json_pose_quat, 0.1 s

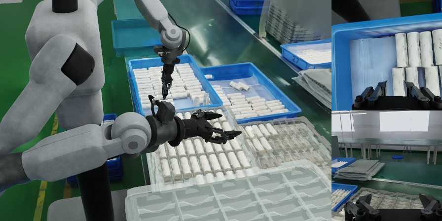R 418 -334 380, 94 25 -23, 26 -97 0, 89. L 348 234 137, -16 -4 -99, 9 99 -6, 33. Camera 85 -1005 926, 18 80 -57, 98 -21 0
{"right": {"position": [0.418, -0.334, 0.380], "rotation": [0.079, -0.778, -0.104, -0.614], "gripper": 0.089}, "left": {"position": [0.348, 0.234, 0.137], "rotation": [0.077, -0.046, -0.996, 0.026], "gripper": 0.033}}

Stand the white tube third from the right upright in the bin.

{"left": {"position": [0.347, 0.240, 0.136], "rotation": [0.102, -0.035, -0.994, 0.013]}}
